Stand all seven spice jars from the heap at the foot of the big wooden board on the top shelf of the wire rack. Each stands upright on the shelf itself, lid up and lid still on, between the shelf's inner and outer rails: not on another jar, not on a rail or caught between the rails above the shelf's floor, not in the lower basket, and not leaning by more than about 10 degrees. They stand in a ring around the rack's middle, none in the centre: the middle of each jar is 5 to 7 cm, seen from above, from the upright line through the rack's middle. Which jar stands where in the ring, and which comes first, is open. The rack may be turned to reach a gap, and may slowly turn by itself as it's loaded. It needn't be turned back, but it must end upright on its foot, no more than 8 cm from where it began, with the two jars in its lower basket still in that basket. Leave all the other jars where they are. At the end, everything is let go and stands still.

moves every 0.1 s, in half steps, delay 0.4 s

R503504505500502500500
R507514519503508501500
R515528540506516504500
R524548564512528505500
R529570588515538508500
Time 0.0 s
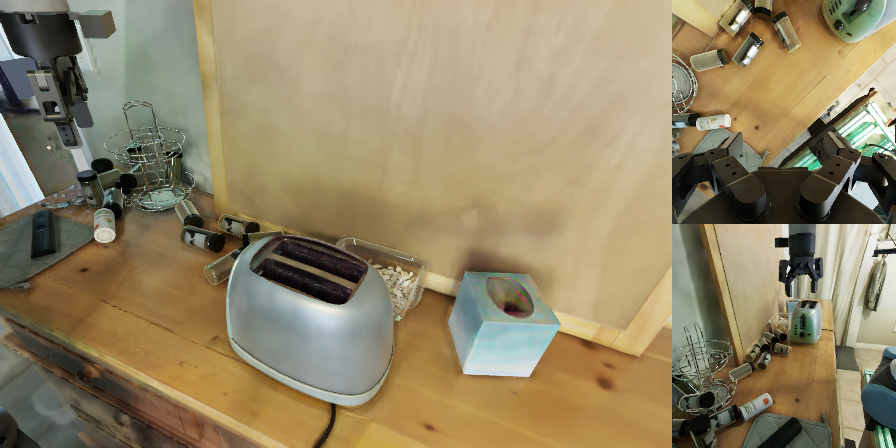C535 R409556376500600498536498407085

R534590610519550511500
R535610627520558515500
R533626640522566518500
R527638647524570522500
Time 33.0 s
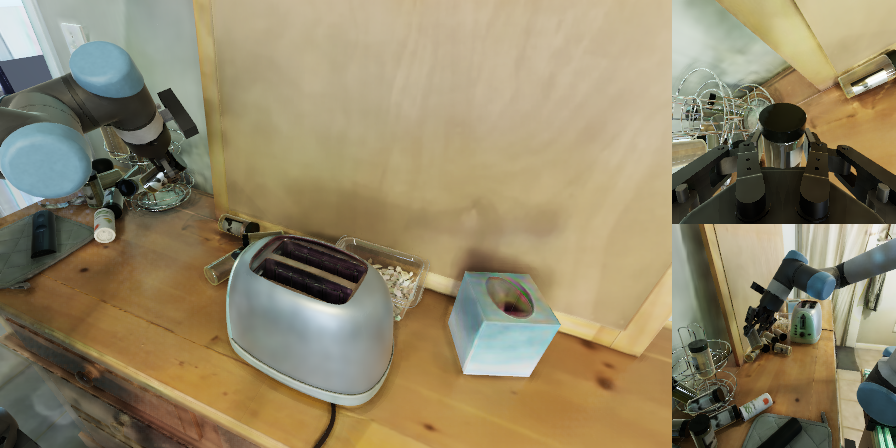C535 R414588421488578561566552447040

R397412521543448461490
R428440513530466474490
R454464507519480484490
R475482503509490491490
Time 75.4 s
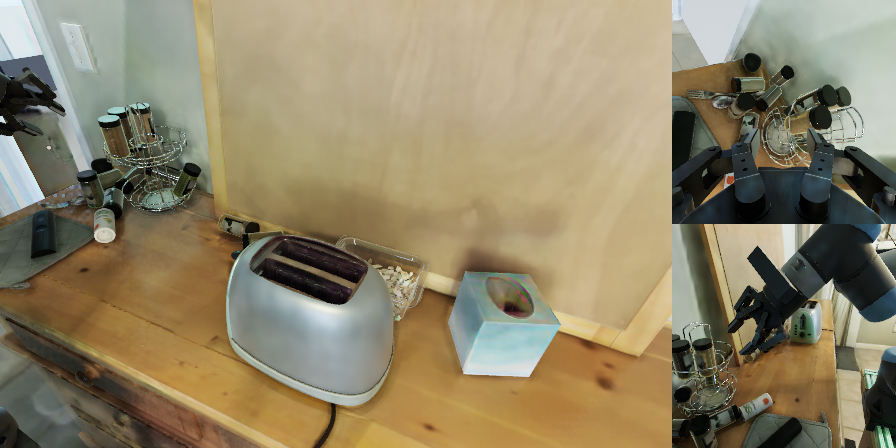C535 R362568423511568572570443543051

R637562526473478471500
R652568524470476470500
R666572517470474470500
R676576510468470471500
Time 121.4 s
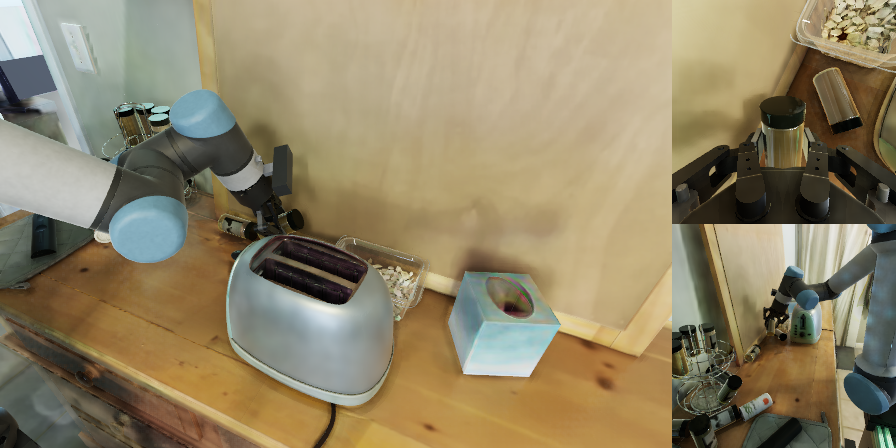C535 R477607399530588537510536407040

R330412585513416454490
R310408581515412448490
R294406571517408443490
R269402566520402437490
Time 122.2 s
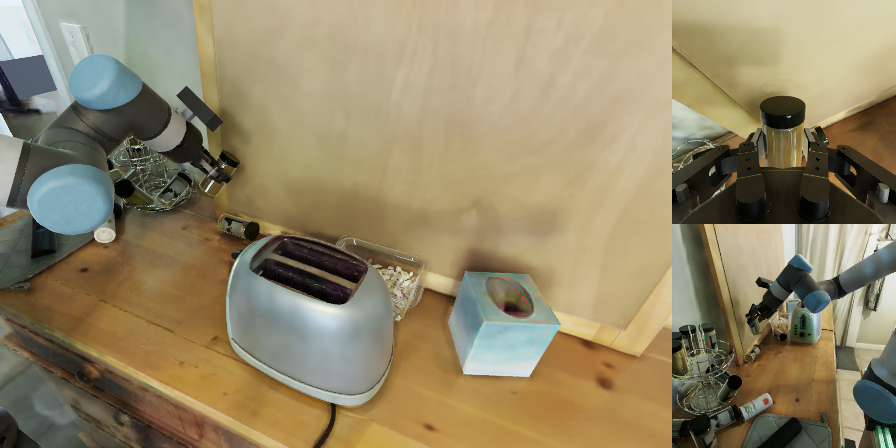C535 R441587419525573564573528438040

R331442509518436451490
R367456505515450462490
R410472502510466475490
R446484499506480486490
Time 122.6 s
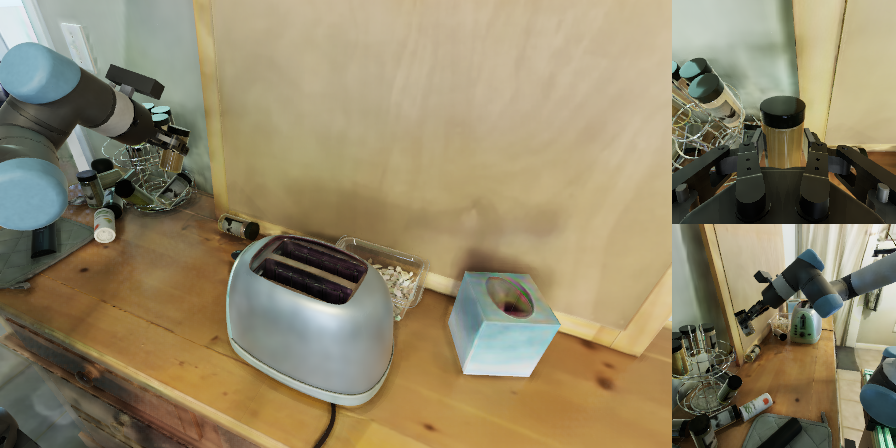C535 R415576425515561577596510473040

R471492501503488492490
R485496501503494496490
R492500502
R496502500
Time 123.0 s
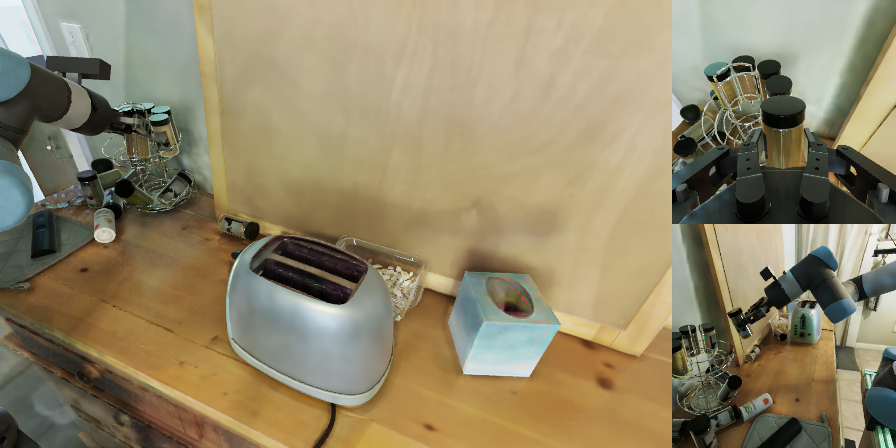C535 R400571425508555583600496492040

hold
hold
hold
hold
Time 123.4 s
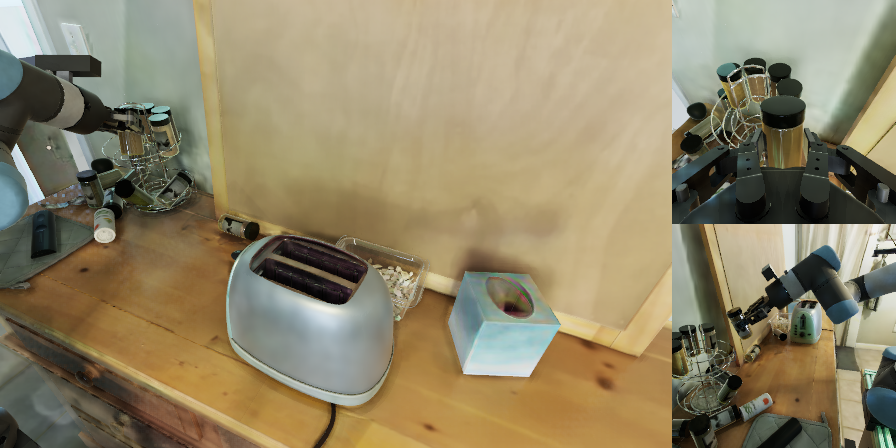C535 R398571425507554584600495494040

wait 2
R499498512508500498490
R498498523517498498490
R496498533524496499490
R492498539530496499490
R490498543533494499490
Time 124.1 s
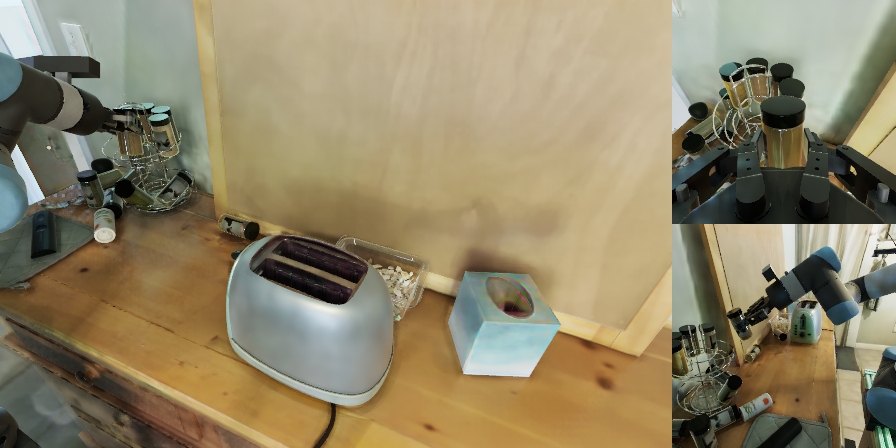C535 R398571425507554584600495495040

R488498544535494499490
R488498544538494500490
R486500545538494500490
R487502542539494499490
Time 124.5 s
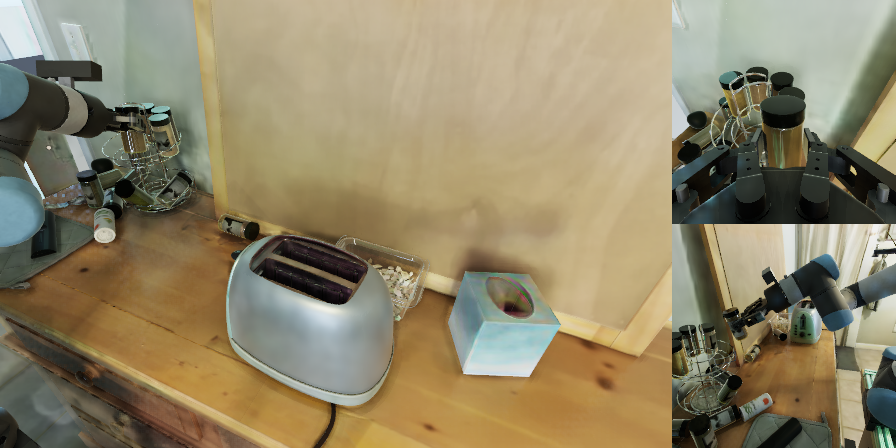C535 R398571429507546589600494496040

R487506542541494498490
R489516537532494498490
R490524529522496500490
R493532521513496500490
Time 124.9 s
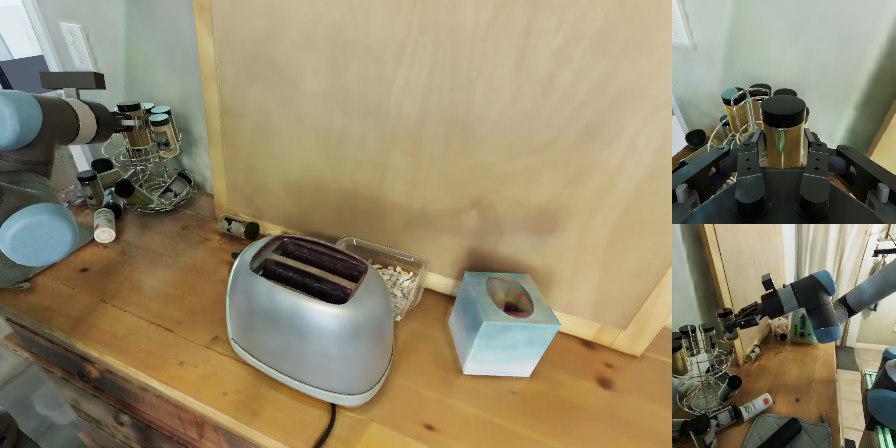C535 R397570435505530595600494497040

R496536515507498501490
R499540512
R500542509
R501544506
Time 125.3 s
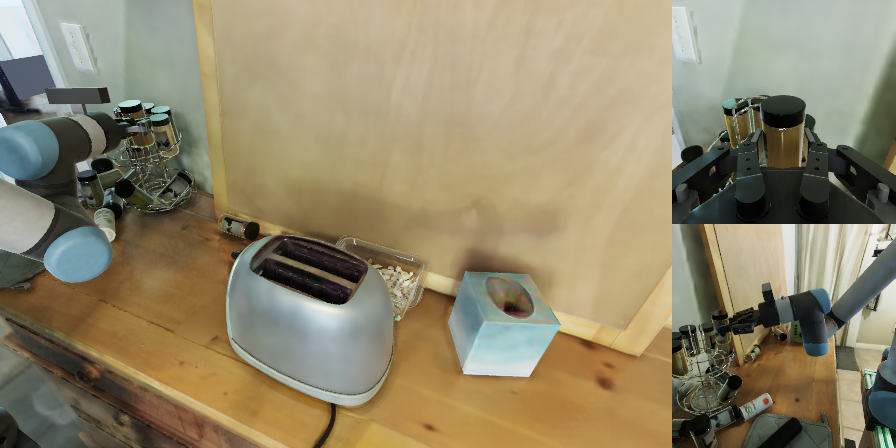C535 R396572439503518598600494498040

R501544506
R502540504
R500534504
R499524503500500500514
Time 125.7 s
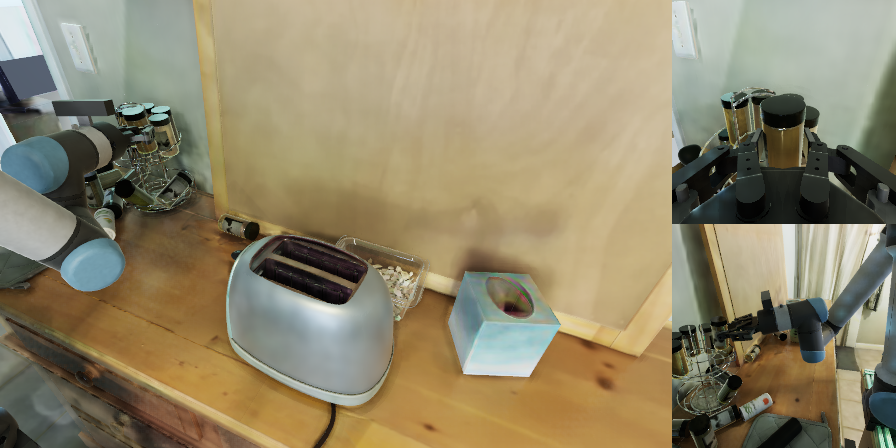C535 R396577440502516599600494499040

R499518503500500500511
R498510501500500500511
R498506501500500500511
R499502489500500500510
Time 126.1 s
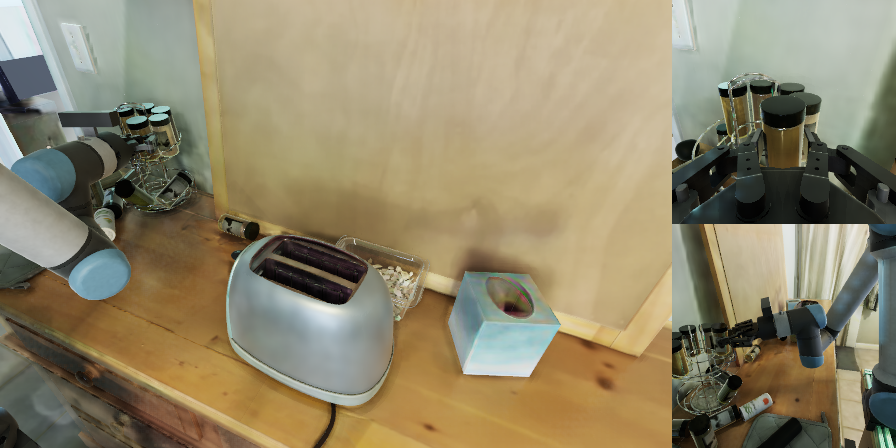C535 R396581440502516599600494499040

R498500477
R499496465
R500494462
R500492460496500500500
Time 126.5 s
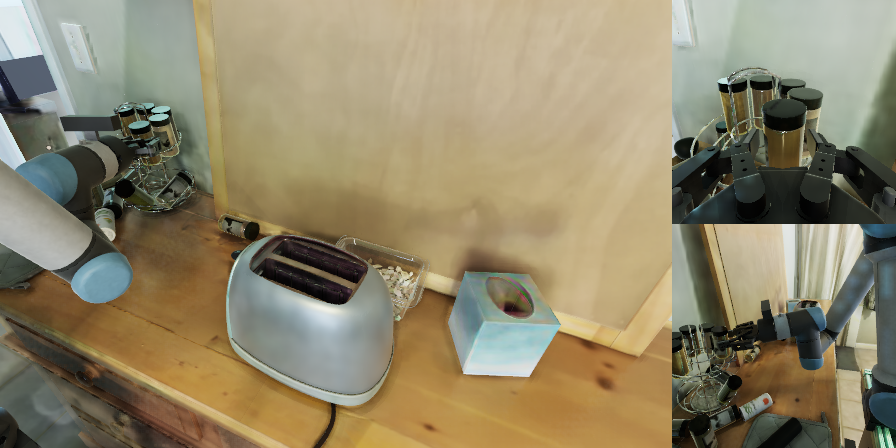C535 R396583440503516599600494498051

R500492458491502500500
R500492458489502501500
R500492458487502500500
R500494469489502501500
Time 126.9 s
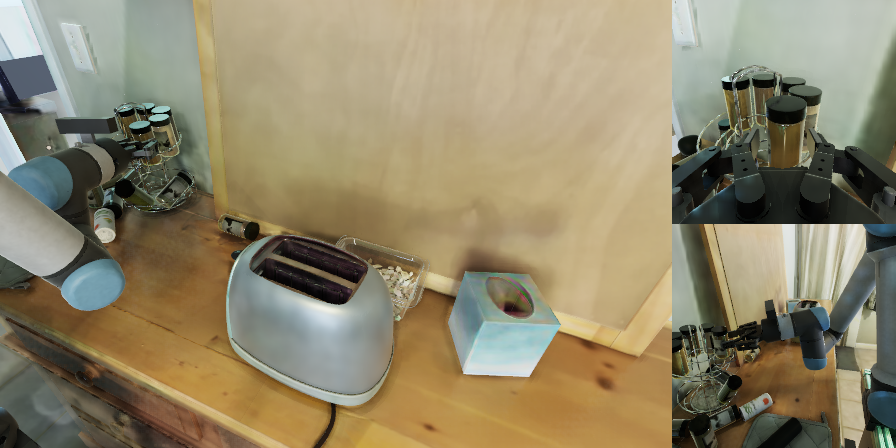C535 R396583437502516599600494499051

R501496470482504500500
R499496471475506499500
R499496471470506499500
R499498471466508499500
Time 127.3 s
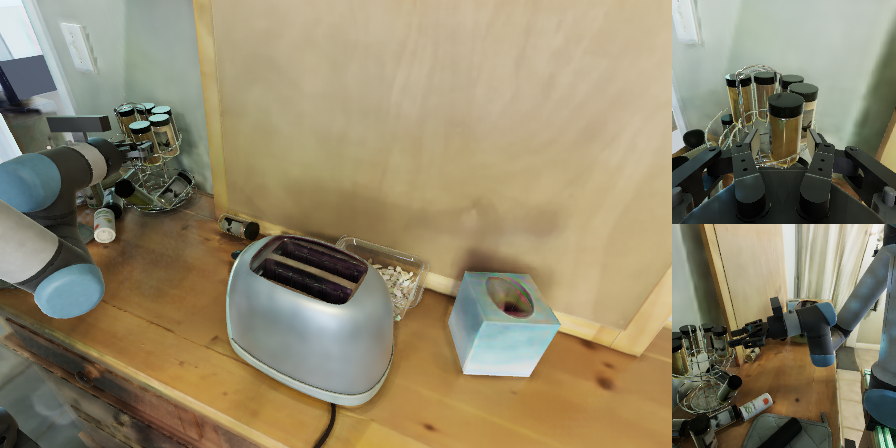C535 R396582431503521598600494498051

R499498471467508501500
R498498474469506500500
R499496476470506499500
R498496483478504500500
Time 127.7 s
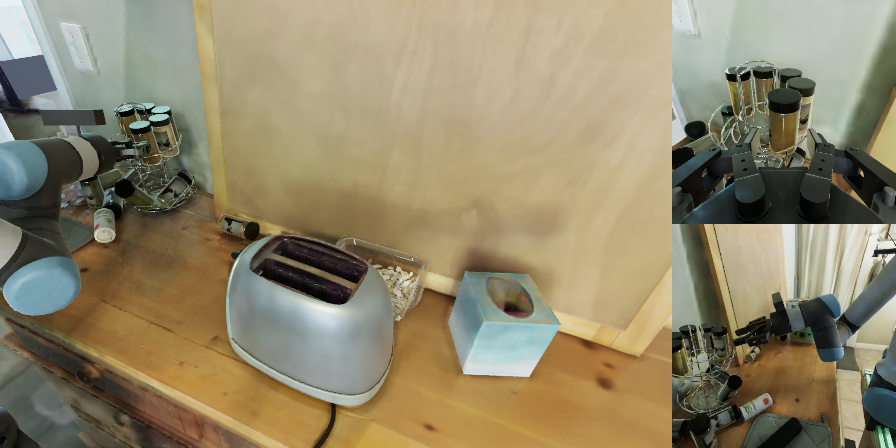C535 R396581429505529596600494497051

R499492480470506499500
R498488479462508499500
R500478482453510499500
R499470485445510498500
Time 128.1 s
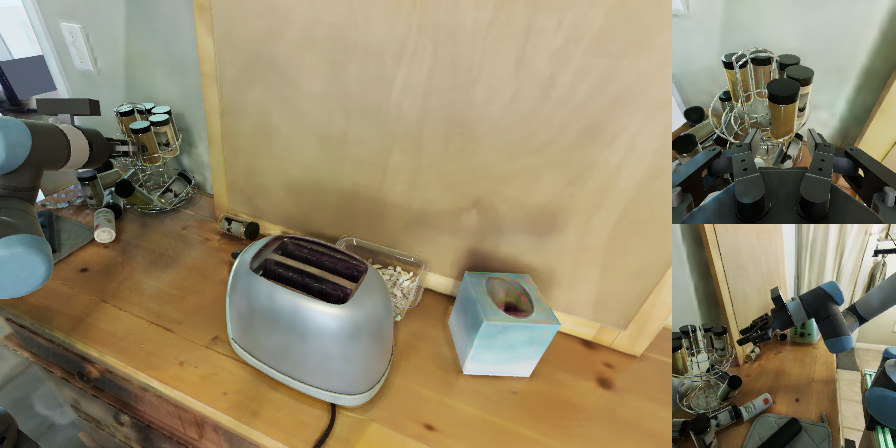C535 R396582426508541591600493495051

R498472487452486470500
R498476492460458441500
R497482495470432415500
R498486496475414399500
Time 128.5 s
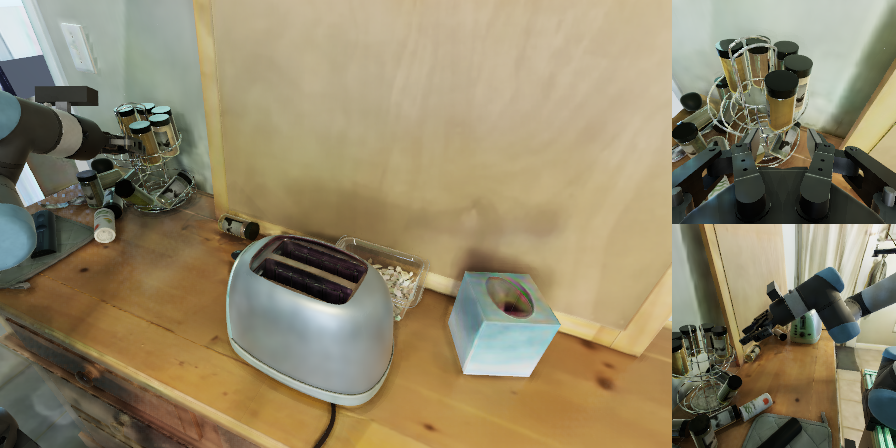C535 R396581423511557582599492492051

R497490499478404391500
R498492501479400388500
R498492501479398388500
R500494500478396386500
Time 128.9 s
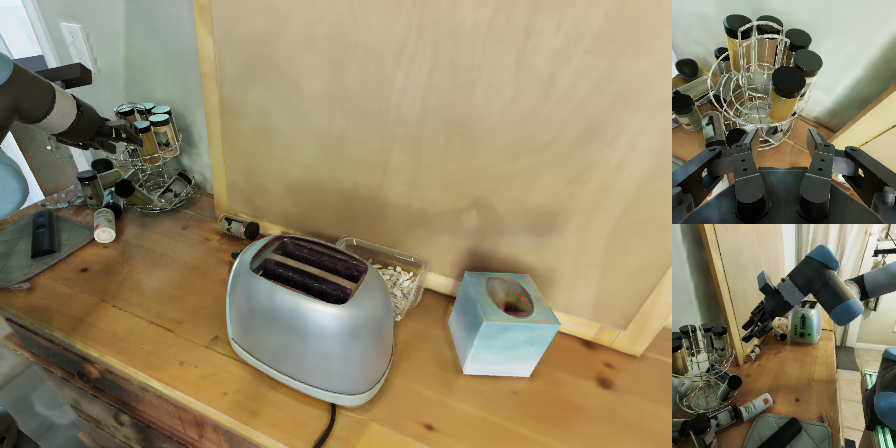C535 R396579422513567573594468513051

R500494500478396386500
R500494500480394385500
R500494500480394385500
R498494501480394385500
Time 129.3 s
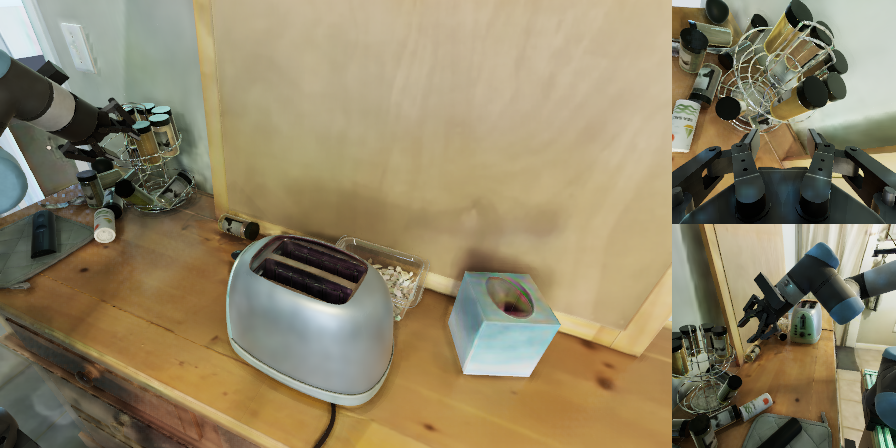C535 R396578422513567573557435550051

R500494500485420414500
R500494500489446441500
R500494500495470467500
R501494502498486483500
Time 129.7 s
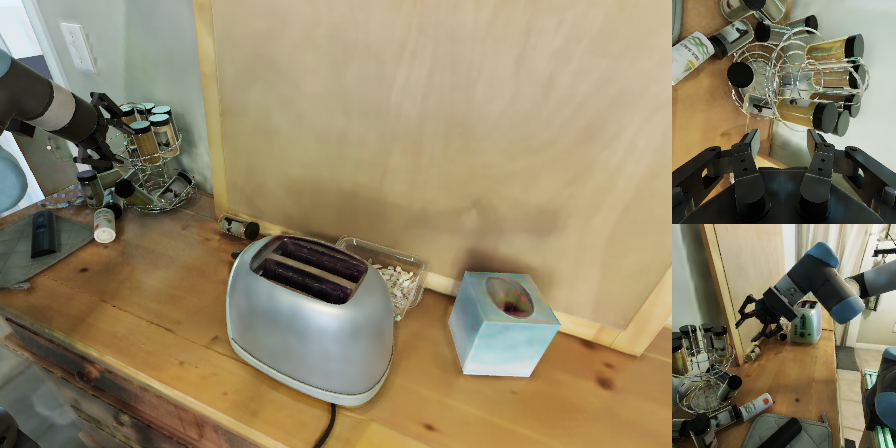C535 R396578422513567573495427568051

R501494502500494491500
R501494502
R500496500
hold
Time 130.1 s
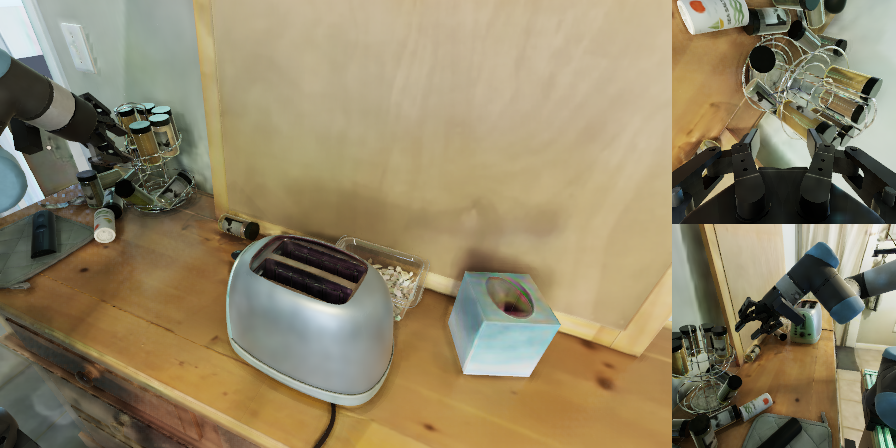C535 R396578422513567573465435567051

hold
hold
R523506502494502501500
R590526503477510493500
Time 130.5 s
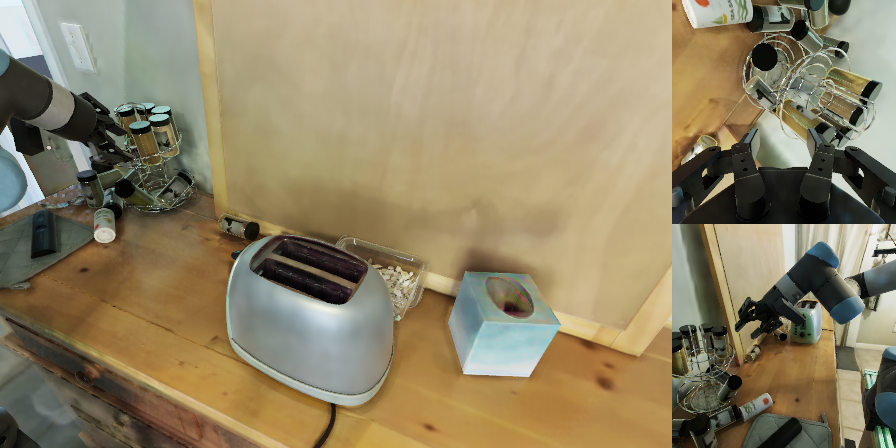C535 R396578422514567573461436566051

R683556497451516486500
R786594476421522480500
R753584475431518482500
R692566473446514489500
R730586443431512491500
R783612400409508495500
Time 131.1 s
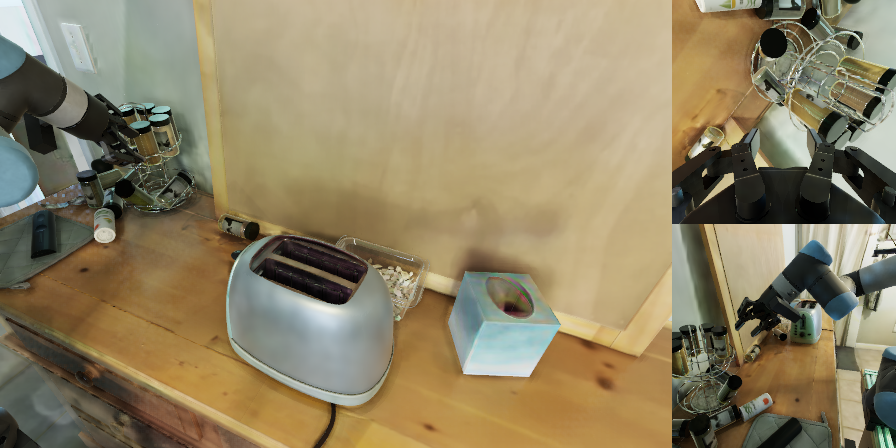C535 R405580423518572567462443572051

R746600407421506498500
R687578422438504501500
R703588392429500506500
R720600362419496513500
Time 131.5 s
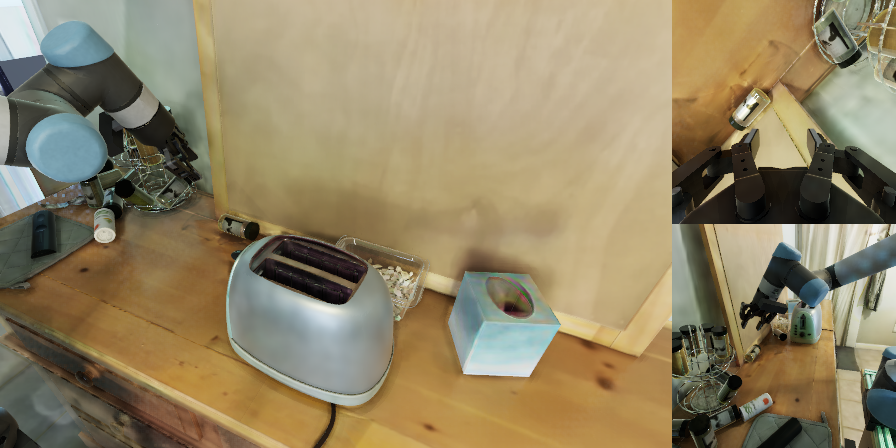C535 R438591418528588539465471589051

R684584379431496514500
R680586368430494516500
R639568388443494516500
R597550417460496513500
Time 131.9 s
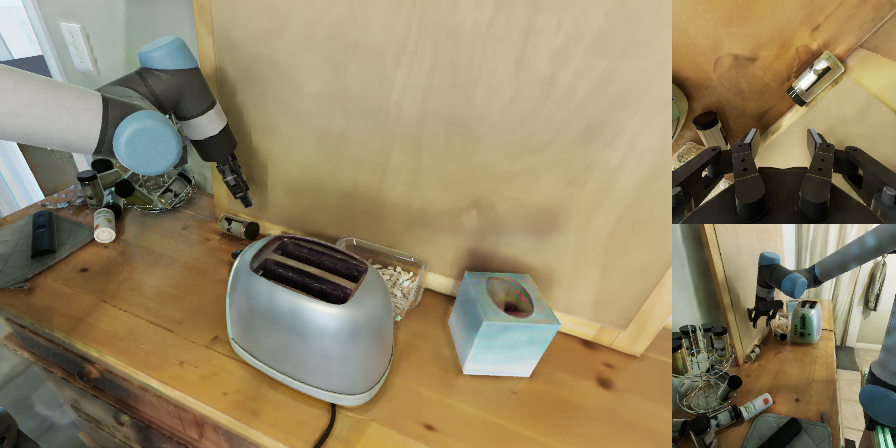C535 R465602407528595510466500594051

R561534443474496510500
R533522468486498507500
R515514481494500505500
R506510490
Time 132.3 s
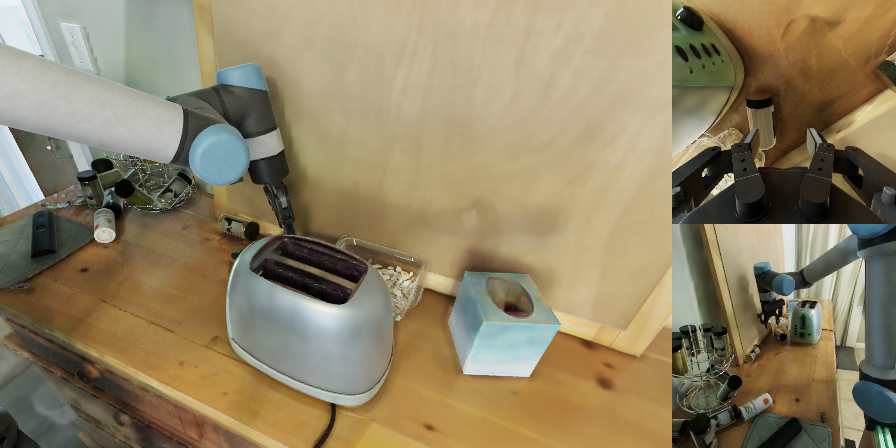C535 R485611393523596485463523590051

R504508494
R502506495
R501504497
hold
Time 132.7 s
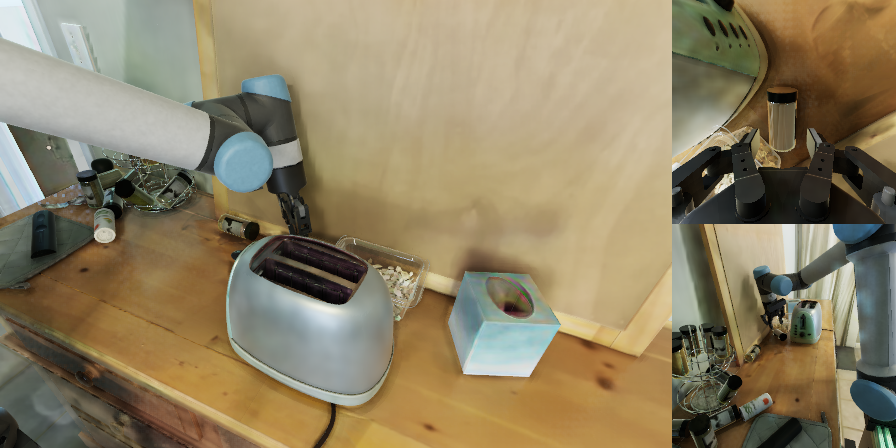C535 R489613389521596479462527588051

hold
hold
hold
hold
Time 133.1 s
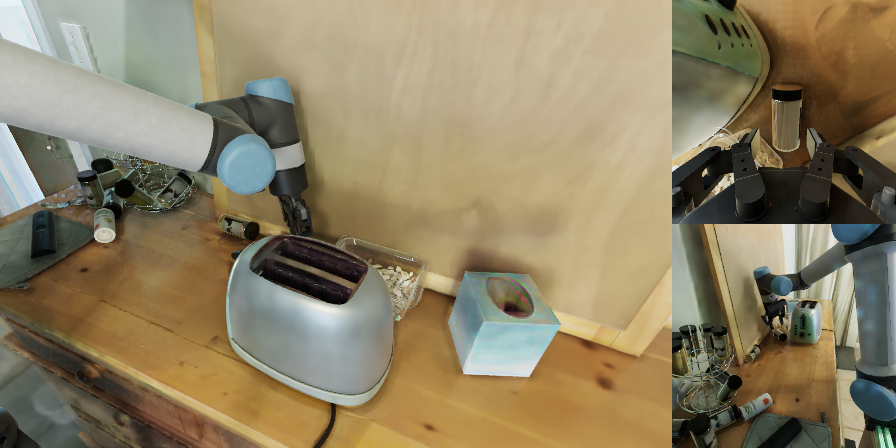C535 R489613388520596479462527588051

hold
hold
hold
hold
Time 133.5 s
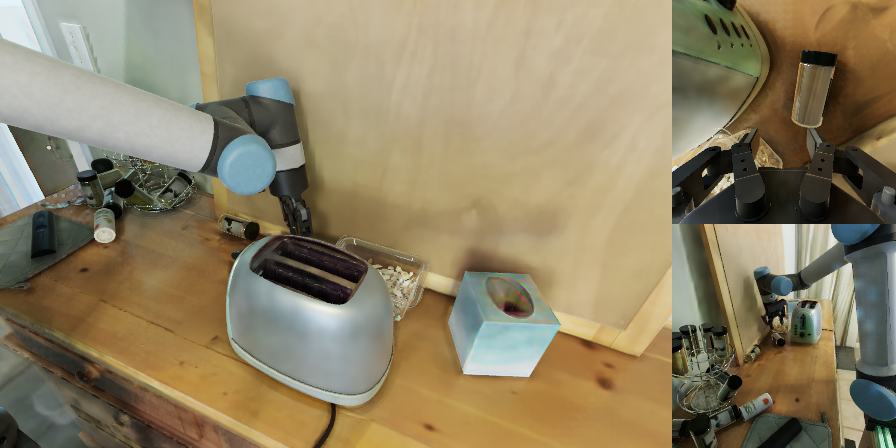C535 R489613388520596479462527588051

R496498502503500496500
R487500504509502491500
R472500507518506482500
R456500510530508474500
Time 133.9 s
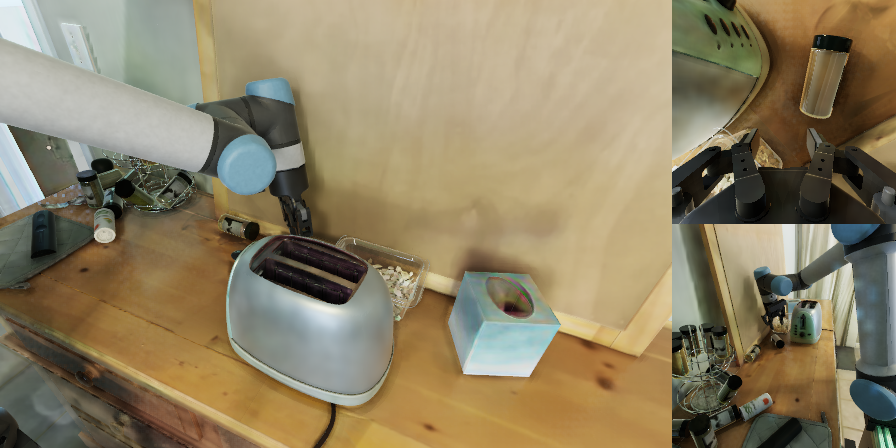C535 R489613389520596479462527588051

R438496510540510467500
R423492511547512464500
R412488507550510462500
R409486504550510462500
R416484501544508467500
